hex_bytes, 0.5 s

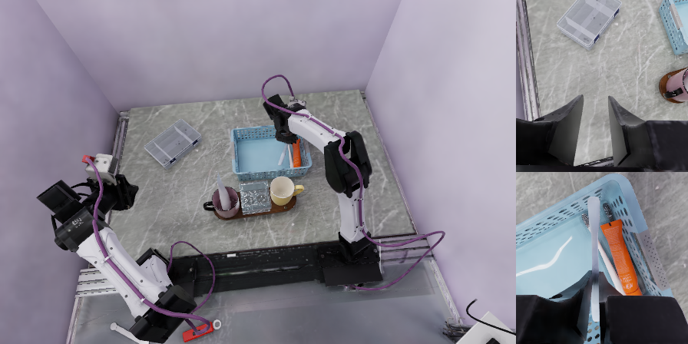R 104 847 594, 23 84 48, 93 -5 -36, 9. L -380 680 320, 13 48 87, 99 -2 -14, 34. Camera 940, -1 88 47, 100 2 0

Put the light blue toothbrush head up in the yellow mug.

8EA8C43288CDC2E722FFF8008008008008008009D6
